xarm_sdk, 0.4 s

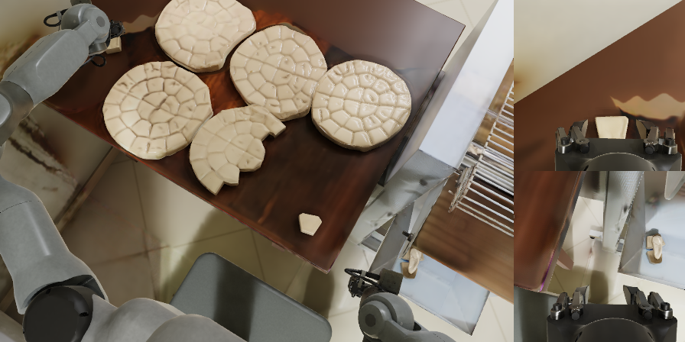R 360 -214 8, 31 8 -95, 25 -97 0, 50. L 582 704 75, 36 42 -83, 77 -64 1, 71. Camera 133 -38 1217, 27 16 -95, 51 -86 0
right.set_servo_cartesian([359.6, -213.6, 7.6, 179.8, -18.8, 14.6])
right.set_gripper_position(475)
left.set_servo_cartesian([581.5, 704.2, 75.0, 179.3, -33.7, 50.5])
left.set_gripper_position(675)

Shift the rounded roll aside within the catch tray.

right.set_servo_cartesian([358.7, -253.0, -34.0, 180.3, -21.1, 15.2])
right.set_gripper_position(468)
left.set_servo_cartesian([581.5, 704.2, 75.0, 179.2, -33.7, 50.4])
left.set_gripper_position(681)
